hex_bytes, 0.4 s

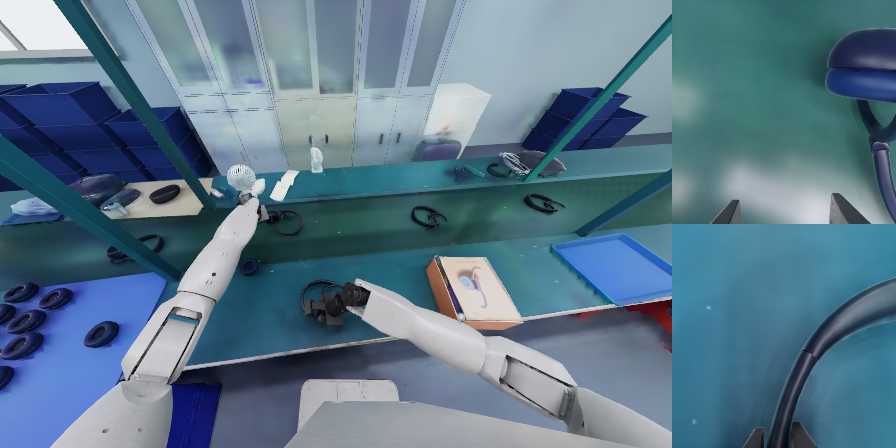R -63 739 189, -57 82 -9, -15 0 99, 11. L -367 644 576, -27 85 45, 88 3 48, 35. Base. Camera 775, 0 76 65, 100 1 0

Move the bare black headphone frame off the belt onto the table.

7648218AD7F17E680D9E58008008008008008009A5800800800
